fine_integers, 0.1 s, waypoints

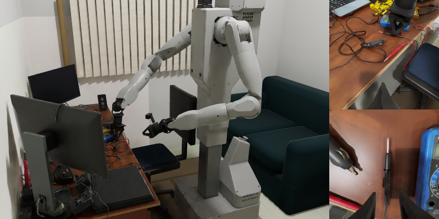R 640 -139 36, 14 6 -99, 42 -91 0, 29. L 510 79 133, 58 -66 -47, -75 -66 0, 0. Base. Camera 958 1634 876, -33 -88 -34, -94 35 0
64020,-13927,3638,-30274,-6677,-2419,2899,51002,7888,13304,21687,-9773,13050,0,0,0,0

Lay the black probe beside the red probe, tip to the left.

63093,-13541,2088,-30245,-6823,-2279,2988,50984,7904,13283,21771,-9802,12980,0,-40,32,-1
